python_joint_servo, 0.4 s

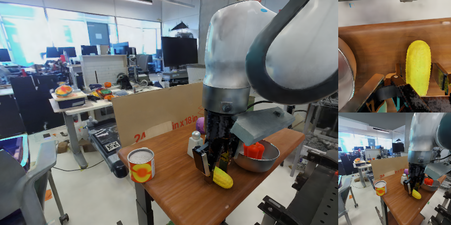R joints 11 27 5 -137 -11 164 27, 466 154 17, 1 0 -100, 1 100 0, 48. Camera 266 426 293, 77 -54 -34, -57 -82 -1
arm.servo_j([0.199, 0.476, 0.088, -2.396, -0.186, 2.870, 0.463])
arm.gripper.move(0.048)

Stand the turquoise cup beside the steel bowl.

arm.servo_j([0.186, 0.467, 0.099, -2.405, -0.185, 2.868, 0.455])
arm.gripper.move(0.049)
